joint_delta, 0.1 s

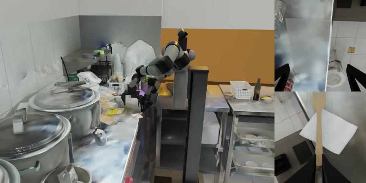R joints -4 57 -58 -138 17 51 0, 260 -14 26, 23 47 -85, 90 -43 0, 9. L joints -54 74 -74 -141 -7 58 -58, 307 196 168, 1 2 -100, -100 -4 -1, 89. Camera 19 1730 833, 15 -93 -34, -99 -16 0

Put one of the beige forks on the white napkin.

R504496500513491484499497 L500500500500500500500499
